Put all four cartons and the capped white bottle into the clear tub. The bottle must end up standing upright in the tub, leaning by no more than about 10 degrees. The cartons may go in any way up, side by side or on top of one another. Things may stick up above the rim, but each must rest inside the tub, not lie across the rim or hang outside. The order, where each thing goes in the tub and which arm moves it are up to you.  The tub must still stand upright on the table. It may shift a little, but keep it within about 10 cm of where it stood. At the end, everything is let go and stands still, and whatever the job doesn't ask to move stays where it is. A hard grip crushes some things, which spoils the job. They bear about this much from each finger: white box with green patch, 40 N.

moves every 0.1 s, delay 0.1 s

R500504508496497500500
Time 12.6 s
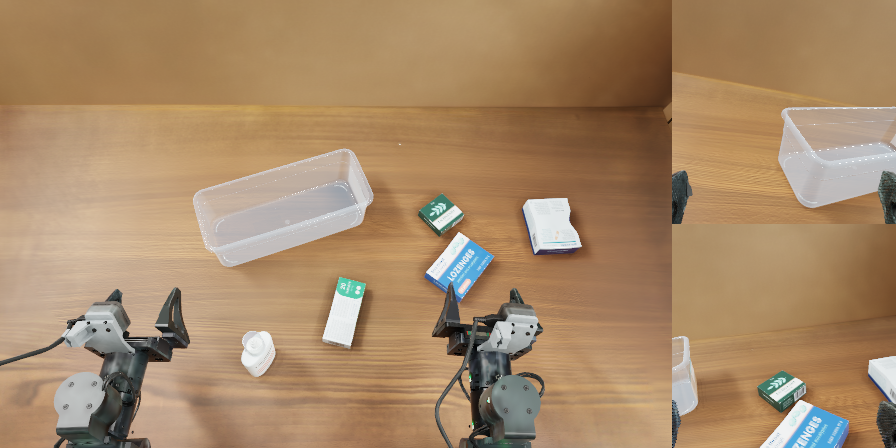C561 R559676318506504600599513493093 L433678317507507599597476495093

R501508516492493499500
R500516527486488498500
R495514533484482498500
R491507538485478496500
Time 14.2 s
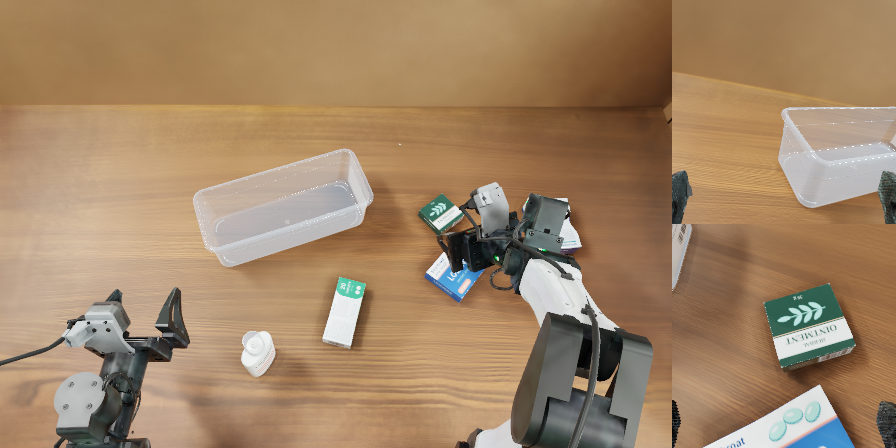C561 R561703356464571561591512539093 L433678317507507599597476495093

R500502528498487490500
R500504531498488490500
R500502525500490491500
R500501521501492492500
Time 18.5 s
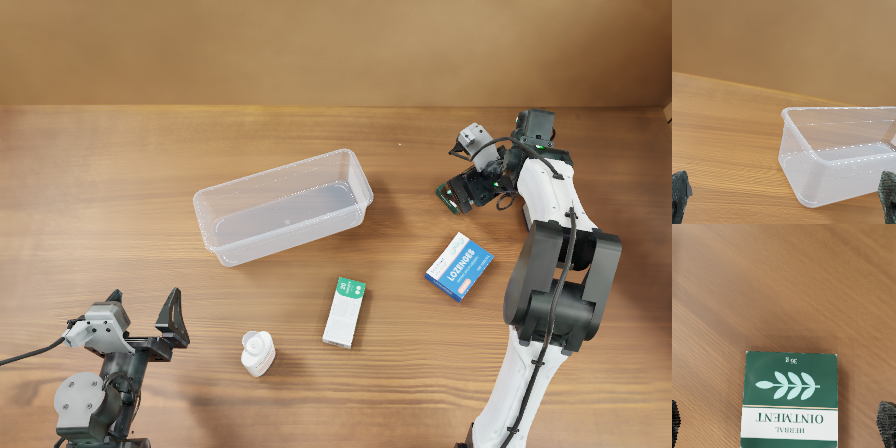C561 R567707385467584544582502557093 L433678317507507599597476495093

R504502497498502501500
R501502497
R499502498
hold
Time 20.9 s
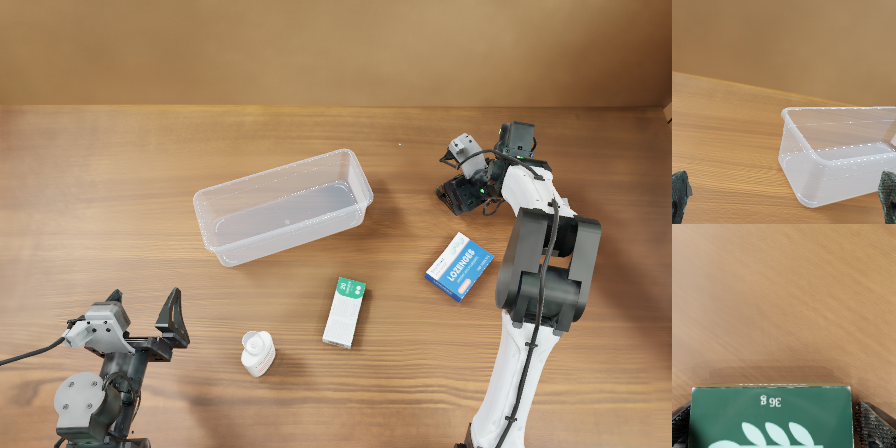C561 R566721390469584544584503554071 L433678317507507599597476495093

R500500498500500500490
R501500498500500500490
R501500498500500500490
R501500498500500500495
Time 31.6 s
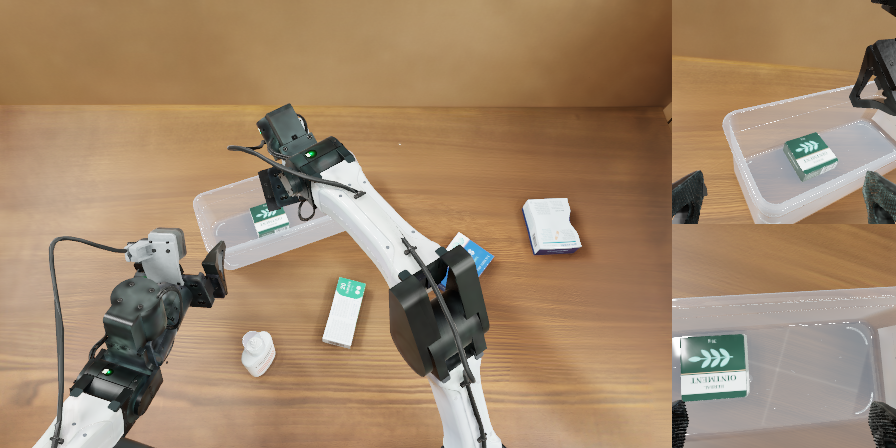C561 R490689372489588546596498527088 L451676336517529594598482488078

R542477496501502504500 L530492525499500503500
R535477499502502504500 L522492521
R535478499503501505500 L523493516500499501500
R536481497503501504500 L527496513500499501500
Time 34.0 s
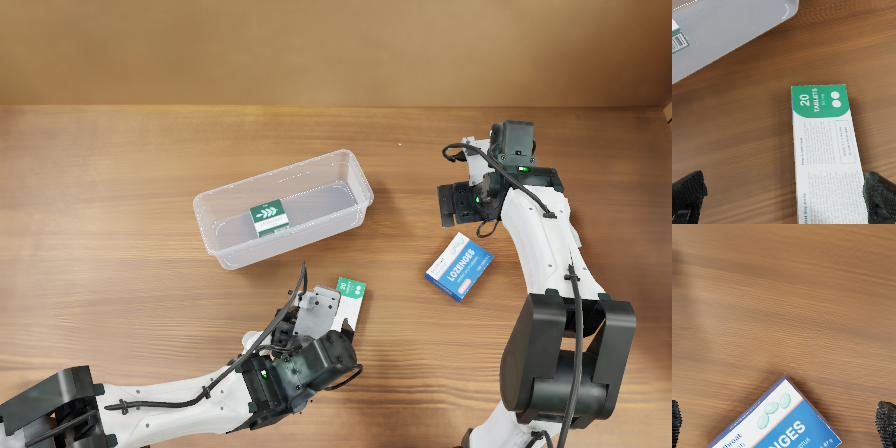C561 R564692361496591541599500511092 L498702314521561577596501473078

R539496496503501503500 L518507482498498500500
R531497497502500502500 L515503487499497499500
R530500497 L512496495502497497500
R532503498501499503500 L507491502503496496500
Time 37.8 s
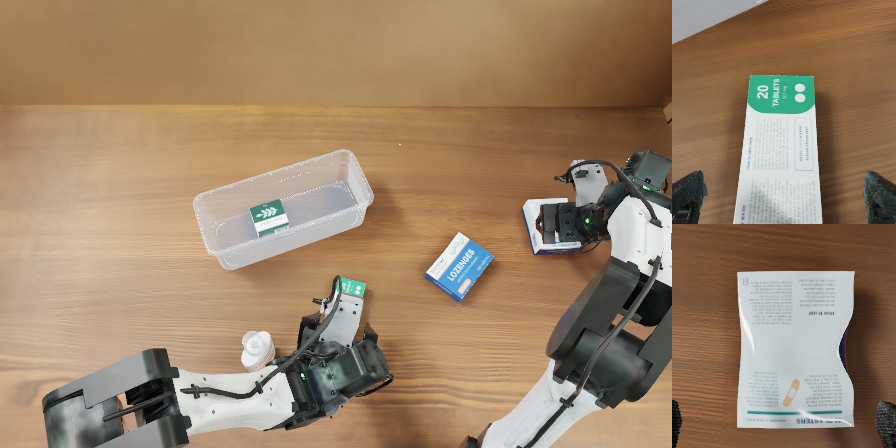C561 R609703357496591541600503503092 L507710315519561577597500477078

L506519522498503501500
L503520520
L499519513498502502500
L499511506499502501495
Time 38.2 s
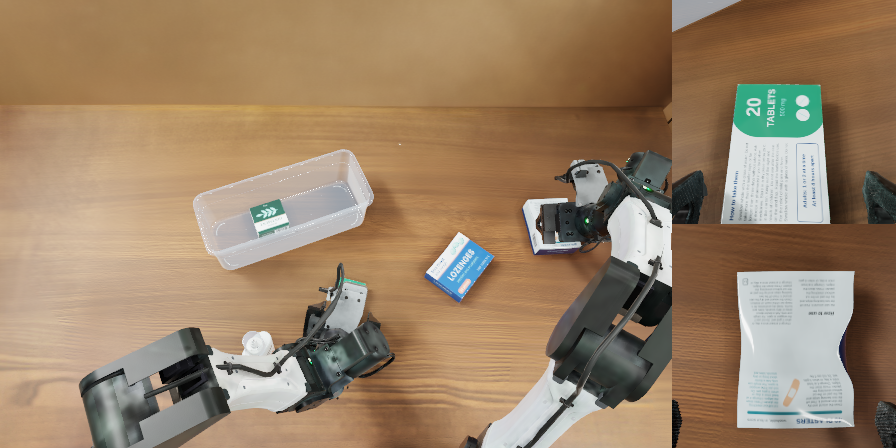C561 R609703357496591541600503503092 L509717321519562576597500476078

L499506504499502500495
L498502503499502500494
L497503503499501501494
L497503502499501501494
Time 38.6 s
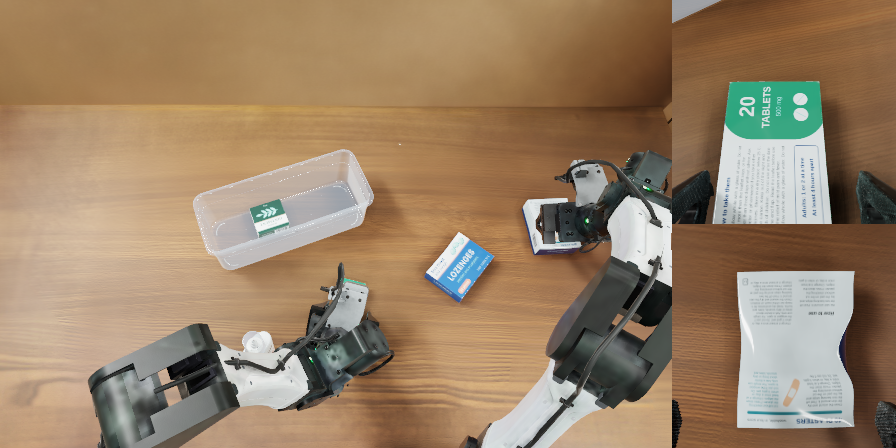C561 R609703357496591541600503503092 L509718322520562576597500475069

L497502503499501500494
L497502502499501500494
L497503500499500501494
L498503498500500501494
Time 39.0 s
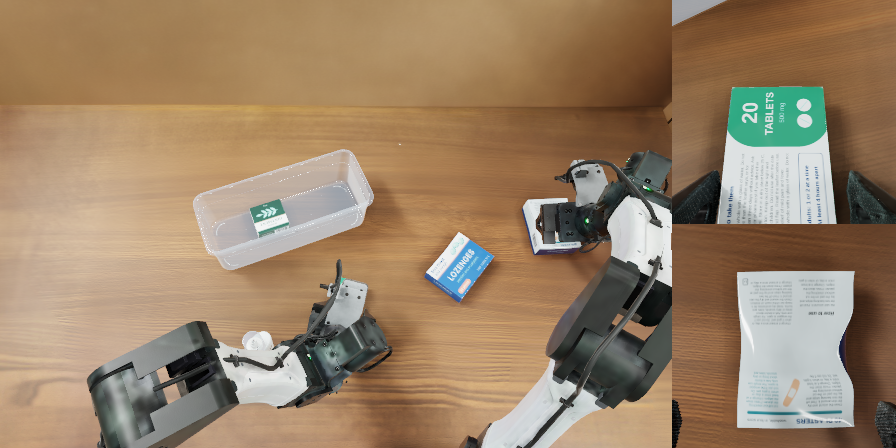C561 R609703357497591541600503503092 L509718323520562576597500474061

L498502499500500501494
L498503498500500501494
L498502498500500501494
L498502498500500501494
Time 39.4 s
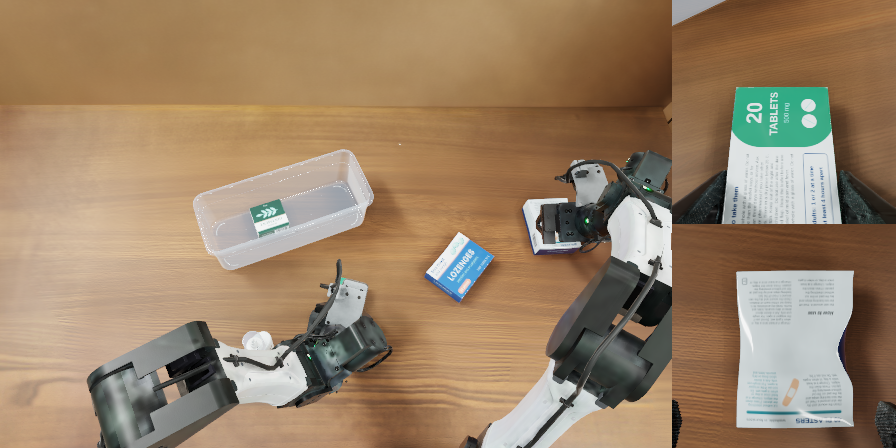C561 R609703357497591541600502503092 L509718323520562576597500474052

L498502499500500501494
L498502499500500500494
L498502499500500500494
L498502499499500501495
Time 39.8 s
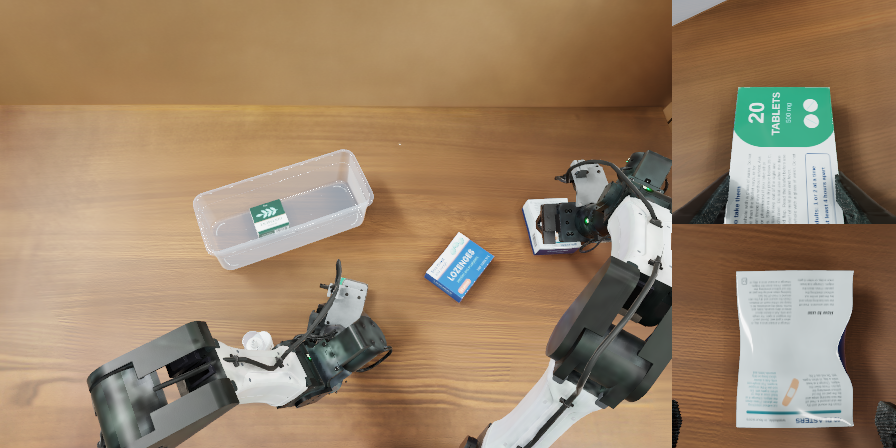C561 R609703357497591540600502503092 L509718323520562576597500474045

L498502499
L498502499
L503487501501500498507
L508473504502500496500
L507458505502505496500
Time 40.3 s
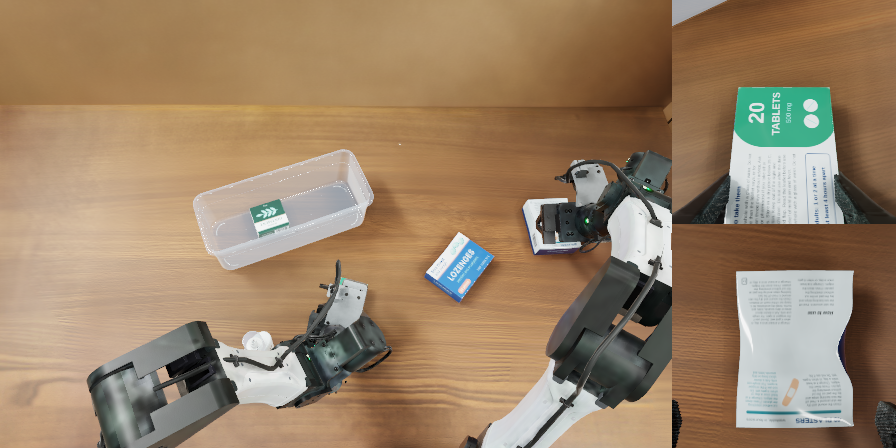C561 R609703357497591540600502503092 L508718322519563575597501474045

L508445506503510495500
L508429512503517494500
L504423516502522496500
L503424526502527497500
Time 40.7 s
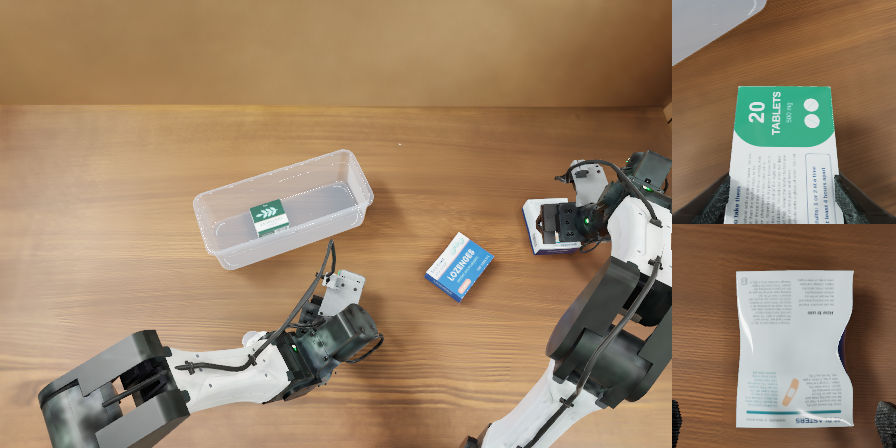C561 R609703357497591540600502503092 L505708323525565572594502466045

L508422536503530495500
L510431540504530494500
L511442537505529493500
L510450534505527493500
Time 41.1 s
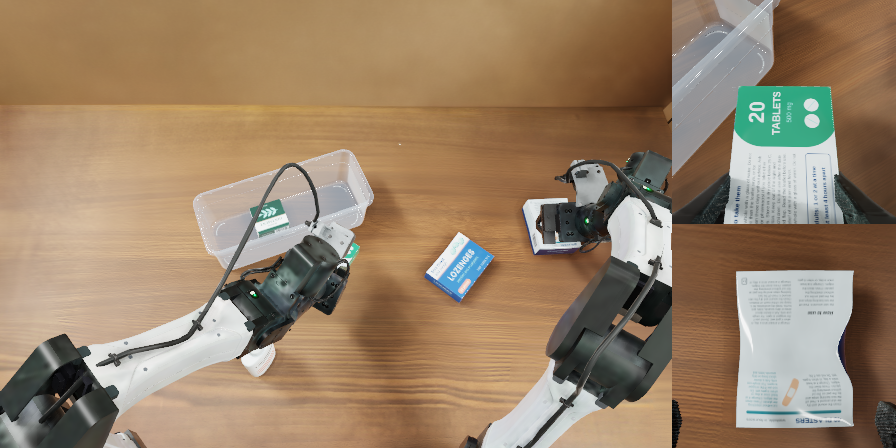C561 R609703357497591540600502503092 L501692335538568563585501447045

L512459525505522494500
L510469529504521495500
L507477533503522495500
L503478542504522495500
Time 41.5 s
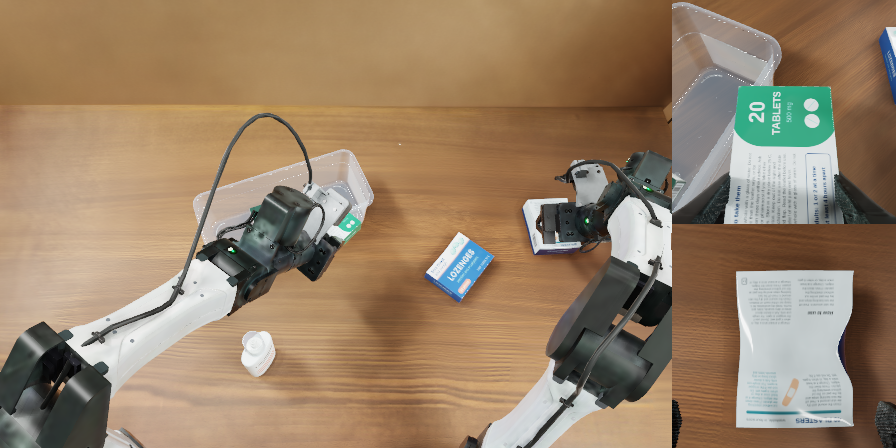C561 R609703357497591540600502503092 L500686345550568554574499433045

L505477533505519495500
L506479532506520494500
L505483534506521494500
L502486539506520494500
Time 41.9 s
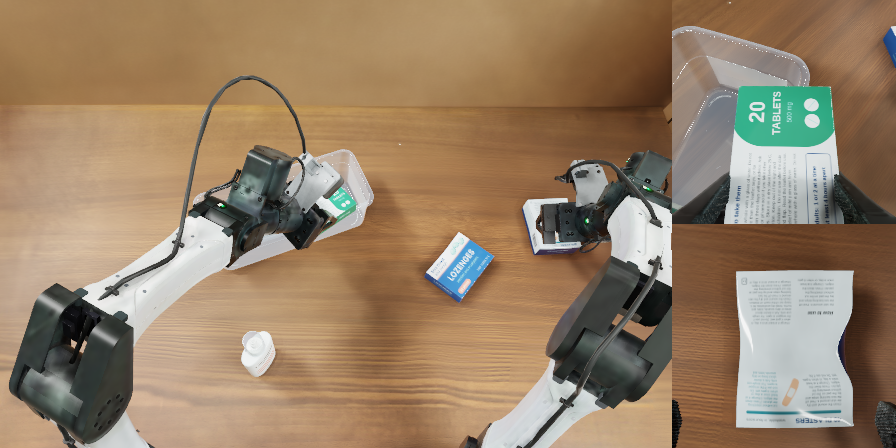C561 R609703357497591540600502503092 L498687356558568544563496422045

L502487532506518495500
L505486525507517494500
L507486520507515494500
L506487518507513494500
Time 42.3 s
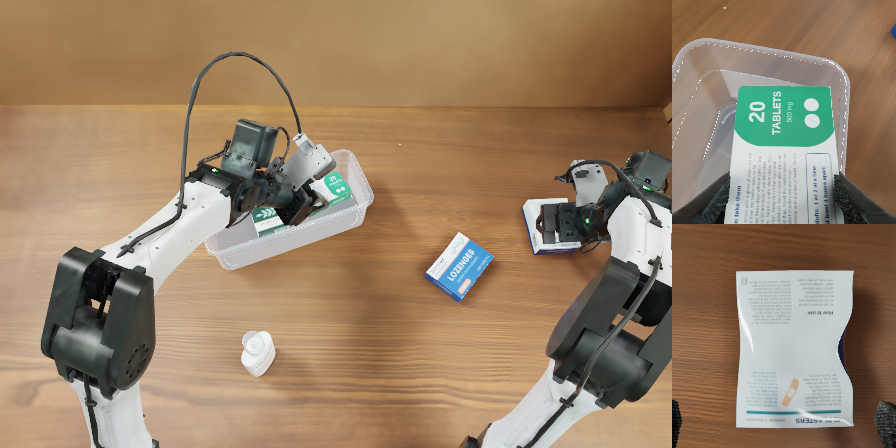C561 R609703357497591540600502503092 L495690366564568535552495415045

L505488516506511495500
L504487515506509495500
L504485514506508495500
L504485513505507495500
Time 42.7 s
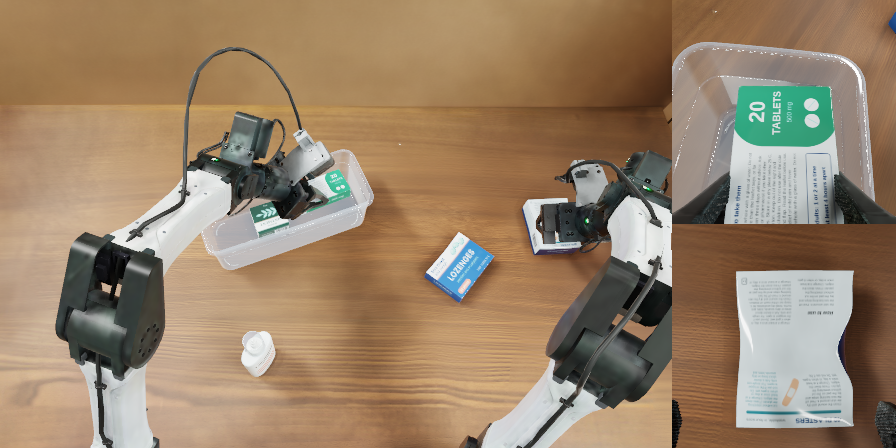C561 R609703357497591540600502503092 L495693369568567530545495411045

L504485514505507495500
L504485514505507495500
L503485513505506495500
L504483510505505495500
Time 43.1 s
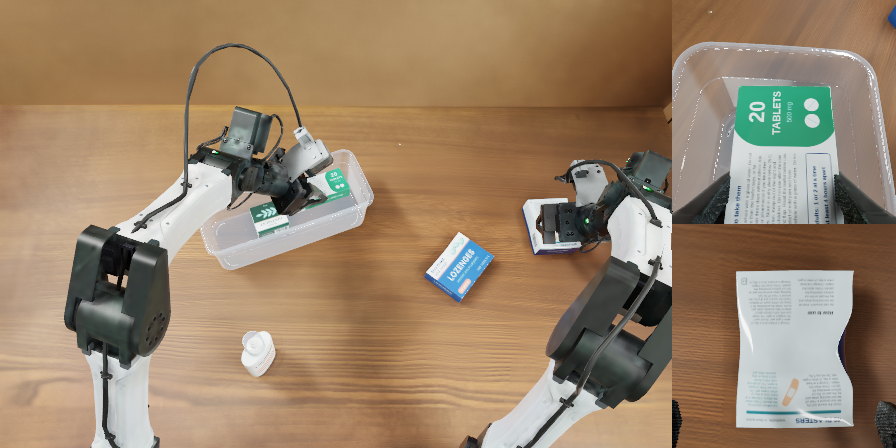C561 R609703357497591540600502503092 L495695371570567526540494409045

L504481508505503495500
L505480508505503495500
L505481508505502495500
L504481508505502496500
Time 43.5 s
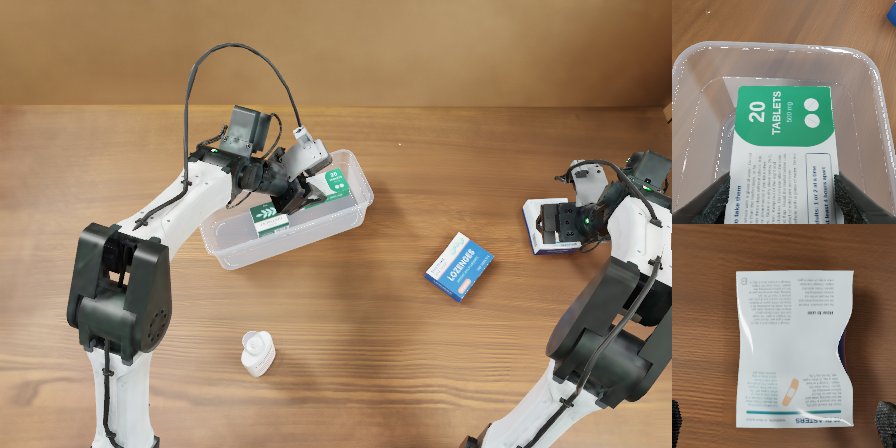C561 R609703357497591540600502503092 L495695372570566526539495408045

L503484506504502496500
L502488504503501497500
L501494502
L501497501
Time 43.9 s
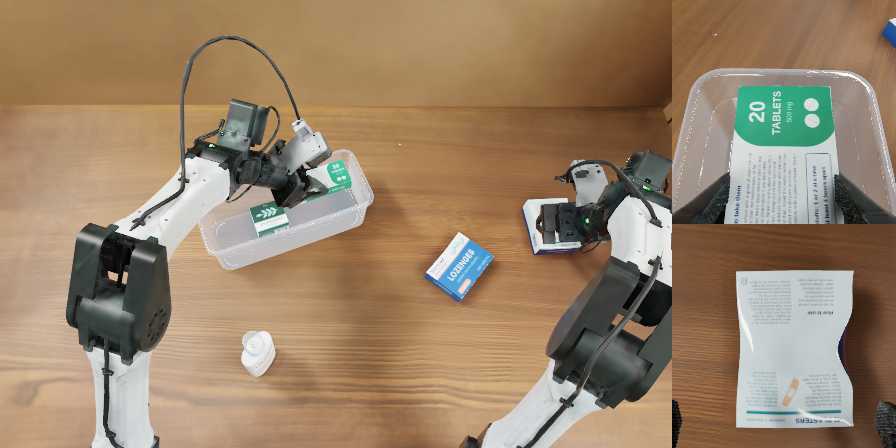C561 R609703357497591540600502503092 L496691373573563527537496407045

L500498501
L500498501
L500498501
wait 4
R505500502 L504509499
R510501505 L508520499
R509500505 L507537494
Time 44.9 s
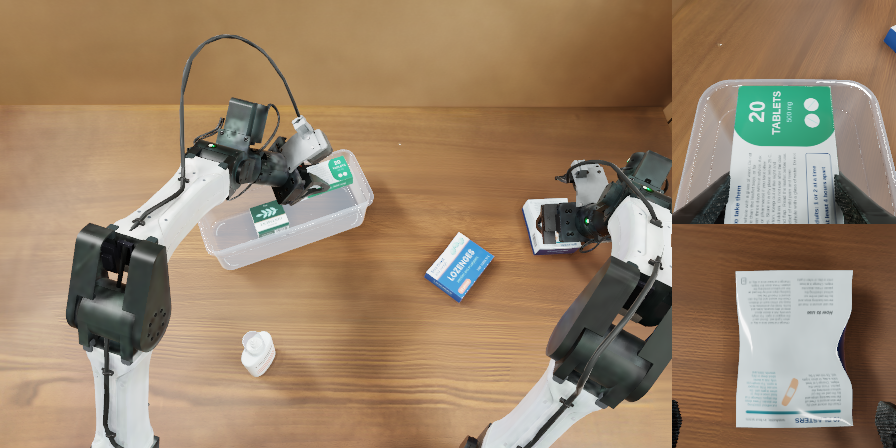C561 R609703357497591540600502502092 L496690375574560529537500407045

R506499505 L503557487494500503500
R502497504 L501562484491500504500
R502496504 L501564484491500504500
R501497504 L502561485493500503500
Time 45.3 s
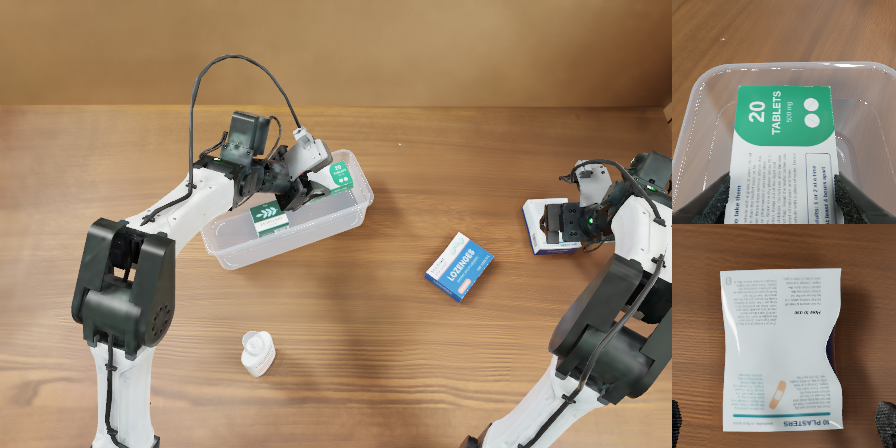C561 R611704357497592540600503501092 L497699376575559531537501407045

R501497504 L501552485493500503500
R501497503 L501549486492500504500
R500499502 L500546490493500503500
L500539493494500503500
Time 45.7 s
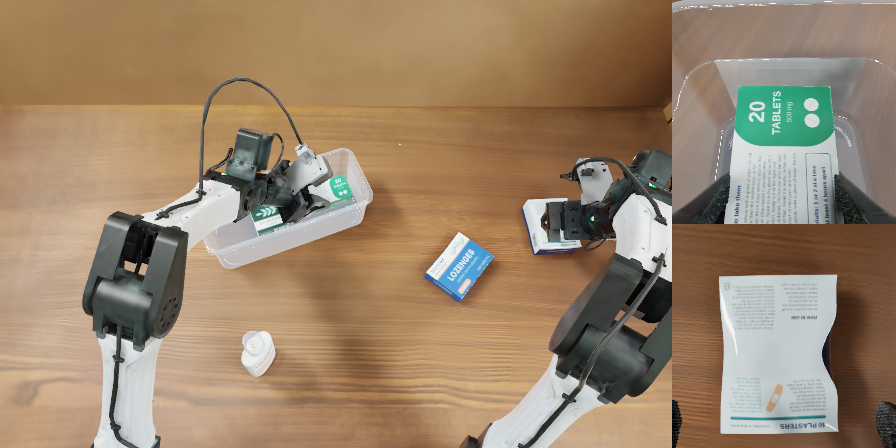C561 R611703358497591540600502502092 L497709376575559530537501407045

L500533493494500503500
L500524493495500503500
L501516494496500502500
L502512495497501502500
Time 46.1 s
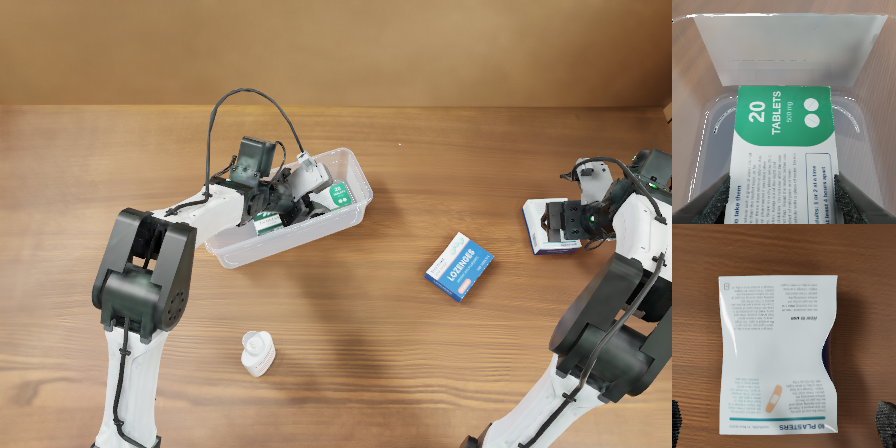C561 R611703358497591540600502502092 L497715376574561528537498407045

L502512495497501502500
L502512494498501502514
L502512494498501502511
L501511495498500502505
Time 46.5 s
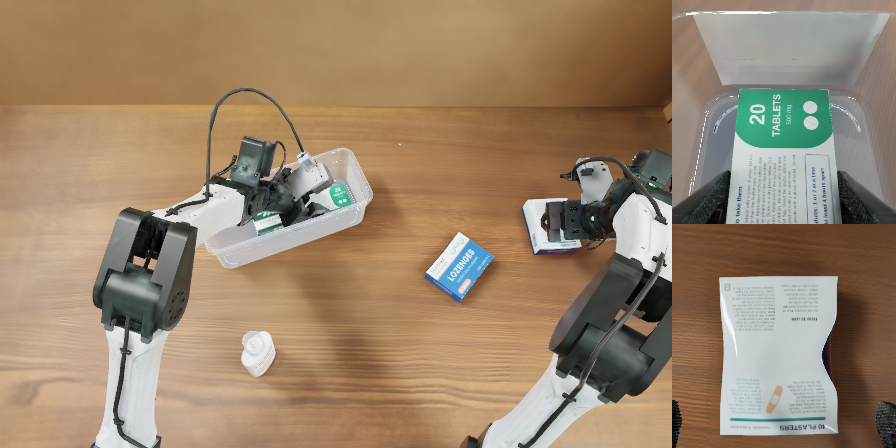C561 R611703358497591540600502502092 L497715376574561528537498407054

L500510495
L501507496
L501506496
L501490499501500500500
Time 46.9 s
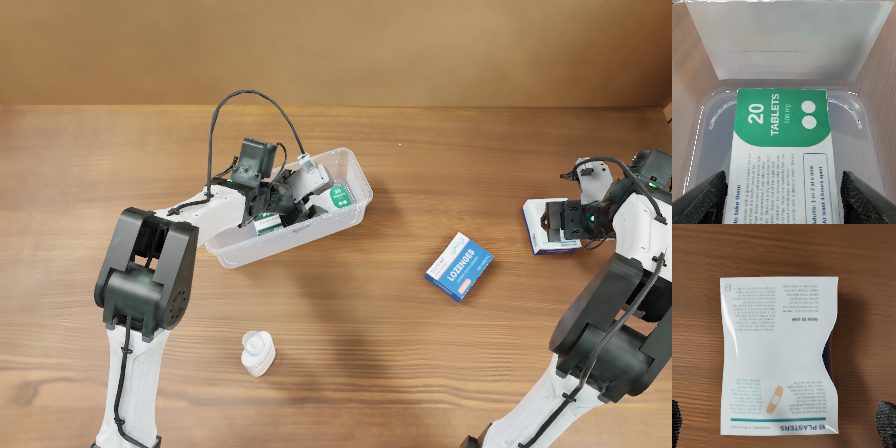C561 R611703358497591541600502502092 L497717375574562528537498407056

L501475503503500499500
L501466506504500499500
L502449508506500498500
L503433510508500497500
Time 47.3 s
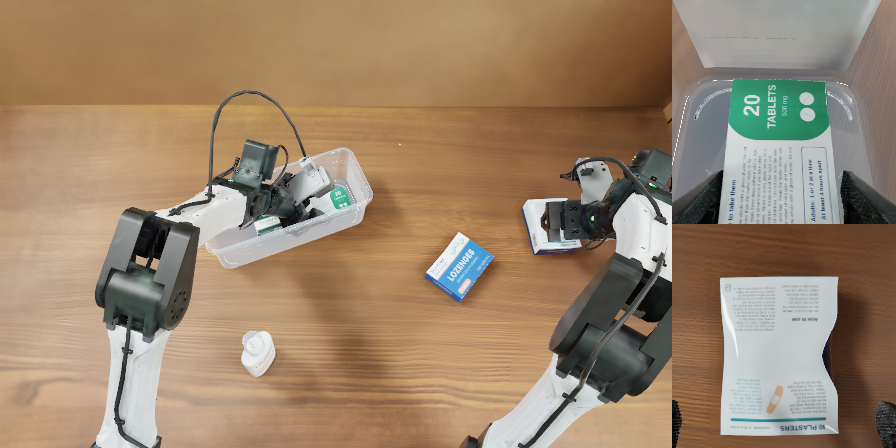C561 R611703358497591541600502502092 L497718374572564525537494407056

L503431511510500497500
L503424512511500496500
L502424509509500497500
L502423507508500497500
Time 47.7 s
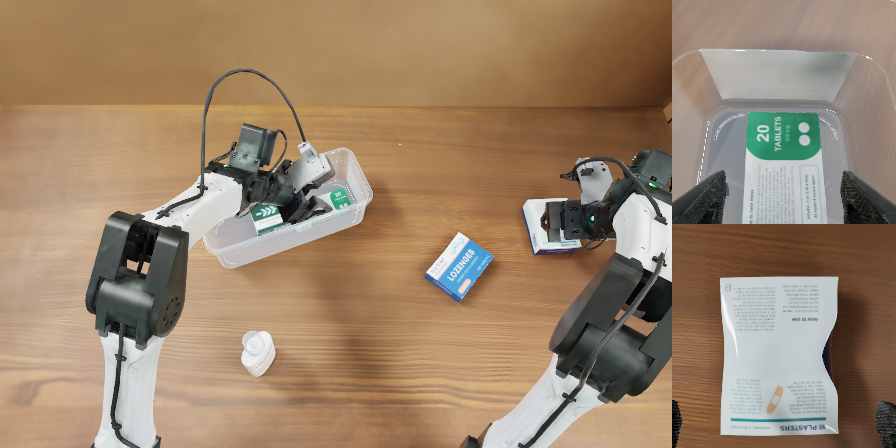C561 R611703358497591541600502502092 L497707374572564525537494407056

L502431508510500497500
L492435502511500492507
L481440494510500489507
L477447489508501488500
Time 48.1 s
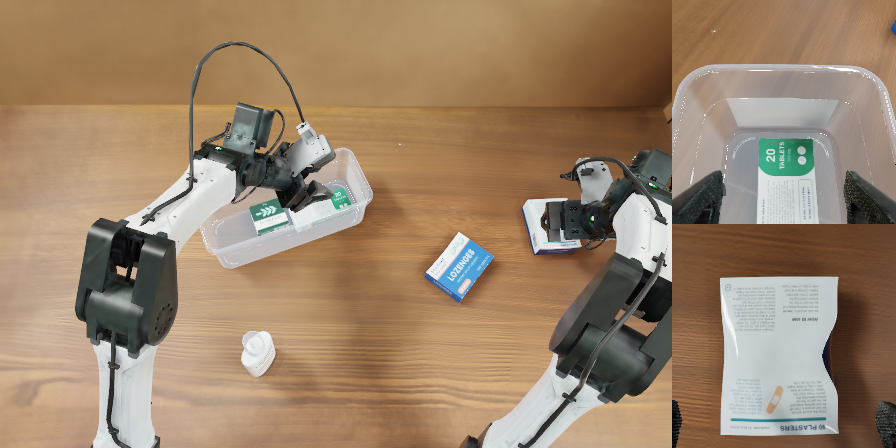C561 R611703358497591541600502502092 L497694375574562527537497407061

L467458485506500486515
L463469482506501485515
L460477476504502485507
L470477480504502488500
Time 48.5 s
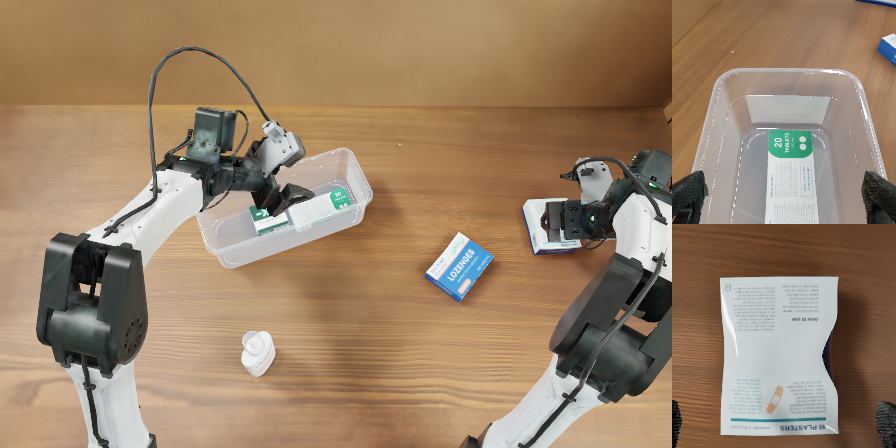C561 R611703358497591541600502502092 L484688371580551532539496408077

L471474480506503487515
L470471479508503486515
L465472478507503485507
L470473481507503487500
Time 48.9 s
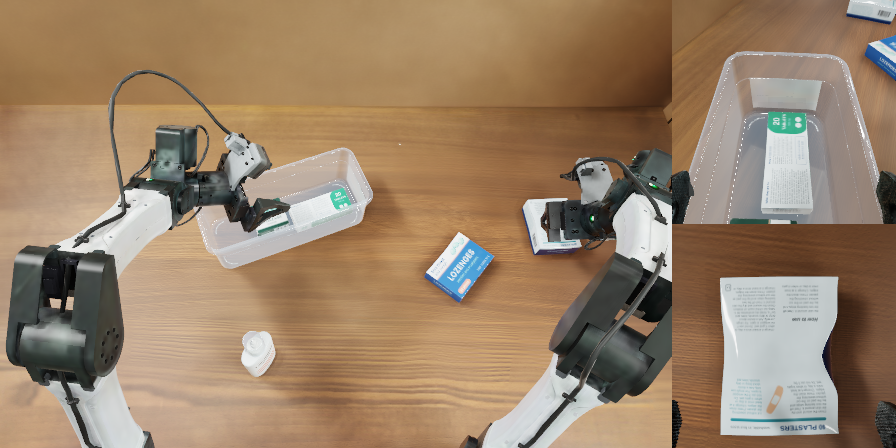C561 R611703358497591541600502502092 L475687367584542533539495408092

L477473482507504489500
L482474482507504490500
L483474484507503491500
L484476486506503492500
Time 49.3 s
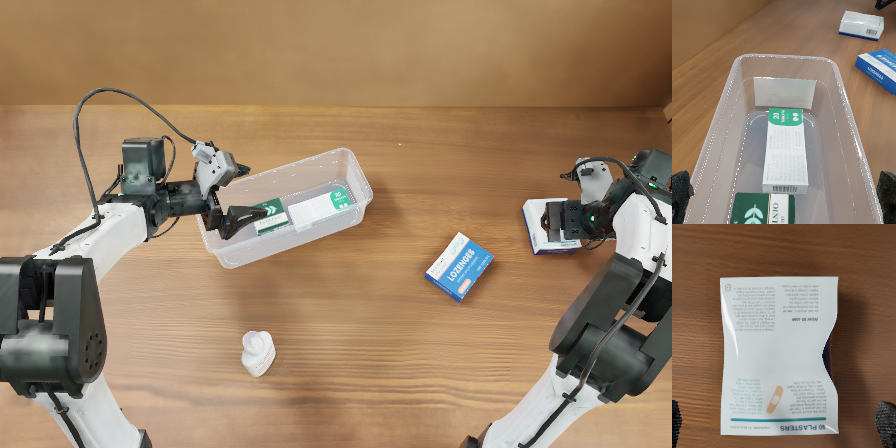C561 R611703358497591541600502502092 L467685364588533534538493408092

L487477488506502493500
L489478489506502494500
L490479489506502495500
L489479490505502495500
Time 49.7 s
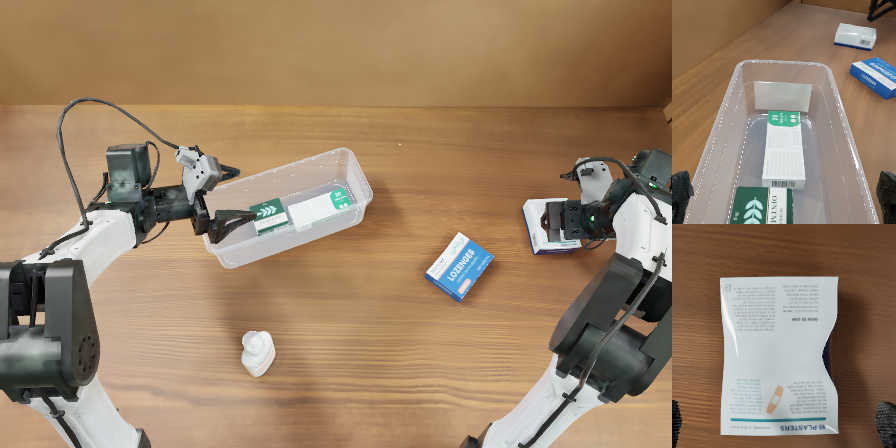C561 R611703358497591541600502502092 L464684362590528534537493408092

L489479490506502495500
L490480491506501496500
L493481492505501497500
L496481493505501497500
